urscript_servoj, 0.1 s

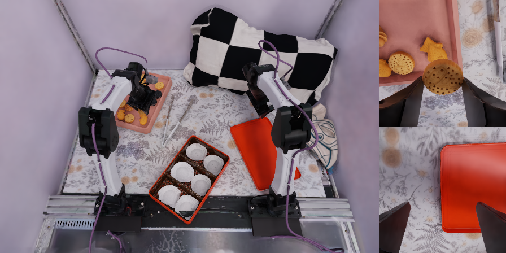R joints 11 120 106 -73 30 82, 413 -281 122, 14 -48 -87, -95 -30 1, 89. L joints -8 114 96 -57 7 17, 408 243 115, 26 -14 -96, -43 -90 1, 48. Camera -180 6 971, 50 2 -86, 1 -100 -2
servoj([0.1842, 2.0897, 1.8442, -1.2756, 0.5182, 1.4331]) # right
rq_move(0) # right
servoj([-0.1339, 1.9917, 1.6830, -0.9905, 0.1229, 0.2888]) # left
rq_move(118) # left

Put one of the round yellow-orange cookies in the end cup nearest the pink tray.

servoj([-0.1876, 1.7975, 1.4535, -0.9133, 0.1056, 0.2199]) # left
rq_move(155) # left
